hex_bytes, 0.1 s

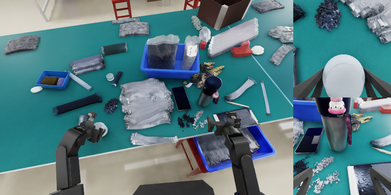R 332 705 315, -8 41 91, 100 0 9, 99. L -282 728 273, 25 81 53, 91 0 -42, 65. Base. Camera 795, -4 85 53, 100 4 0

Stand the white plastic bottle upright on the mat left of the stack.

8008008008008008000207E17F68298067F780279C800800800
